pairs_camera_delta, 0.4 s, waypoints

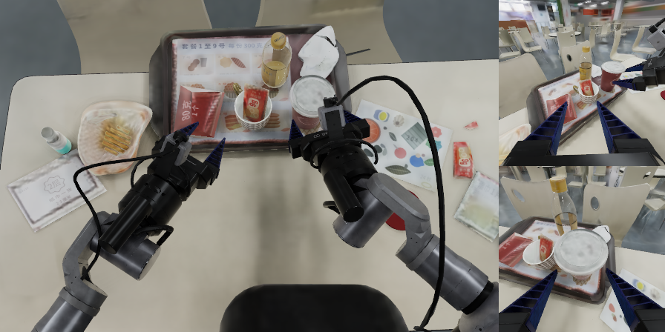R 139 -102 1095, -24 -66 71, 96 -28 7, 95. L -78 -62 1026, 50 -71 50, 85 51 -13, 60. Camera 1134, 0 -25 -97

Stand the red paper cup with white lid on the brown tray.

R: position x=+46 y=+63 z=-57 rotation rx=+0.1 ry=-0.1 rz=+0.6 grip=+1 | L: position x=+1 y=+1 z=+1 rotation rx=+0.0 ry=+0.0 rz=+0.1
